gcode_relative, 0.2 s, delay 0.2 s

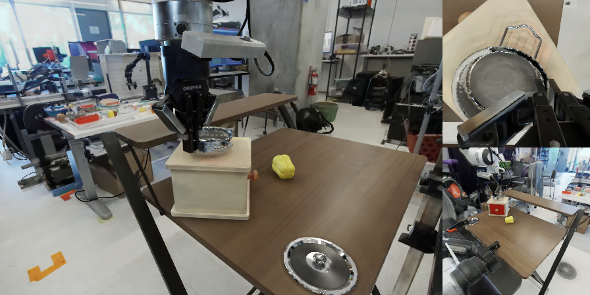R 671 334 136, 0 3 -100, -10 99 3, 10. Camera 342 559 287, 69 -62 -37, -68 -73 -4

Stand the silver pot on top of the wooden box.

G91 G1 X-0.1 Y0.3 Z-0.4 A-0.2 B0.0 C0.0 S0.0
